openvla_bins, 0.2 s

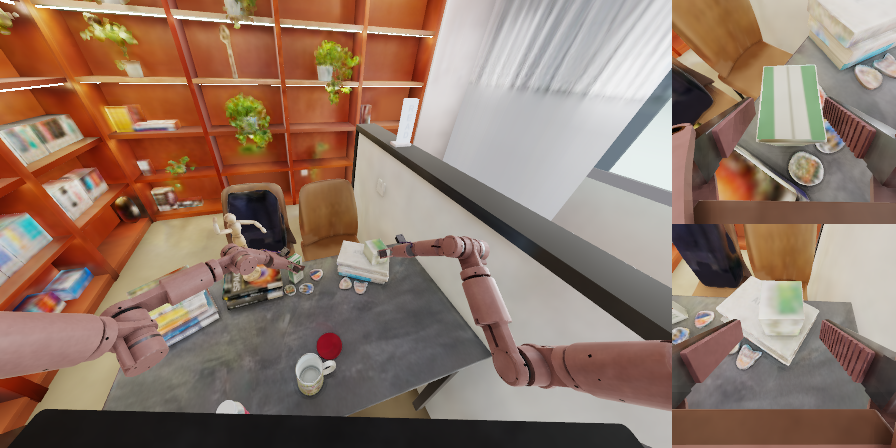R 207 107 857, -26 15 95, 94 -18 29, 80. L -168 169 923, 44 25 86, 76 41 -51, 72. Base. Camera 789, 3 -79 -61

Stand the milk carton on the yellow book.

128 128 128 128 128 128 255 128 129 128 128 128 128 101 128 128 128
